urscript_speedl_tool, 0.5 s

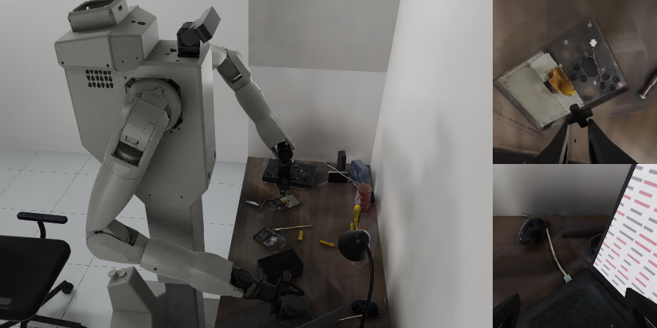R 175 1219 982, 93 35 -10, -11 0 -99, 89. L 162 1268 1646, -1 100 1, -100 -1 2, 16. Base. Camera 1334, 0 56 83, 100 0 0

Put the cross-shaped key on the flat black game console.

speedl(in_tool([0.000, 0.000, 0.000, 0.00, 0.00, 0.00]), a=5) # right
rq_move(3) # right
speedl(in_tool([-0.104, -0.021, -0.009, 0.00, 0.02, 0.17]), a=5) # left
rq_move(218) # left
set_base([0.000, 0.000, 0.000])
